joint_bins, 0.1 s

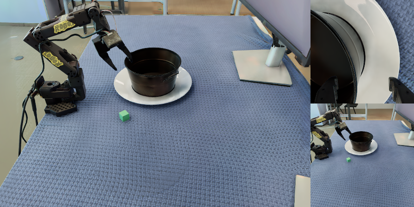R joints -10 -39 25 89 18, 151 30 116, 26 2 -97, -87 -43 -24, 40. Camera 263 -571 461, -2 78 -63, 100 1 -2

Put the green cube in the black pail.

146 130 136 121 147 94
